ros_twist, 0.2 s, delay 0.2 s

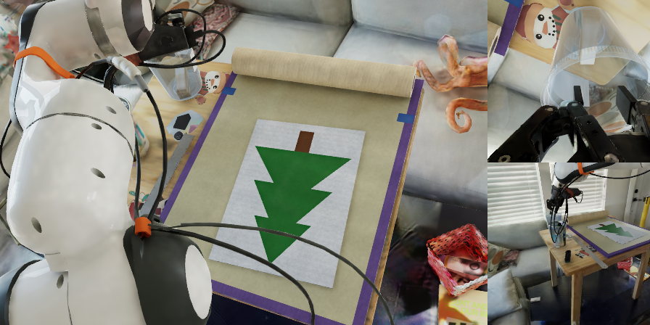R 802 213 137, 39 11 -91, -27 96 0, 40. Camera 151 -179 724, 51 26 -82, 13 -97 -22

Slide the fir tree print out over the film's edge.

twist: {linear: {x: -0.126, y: -0.035, z: 0.018}, angular: {x: 0.03, y: 0.01, z: -0.07}}
gripper: {position: 0.040}
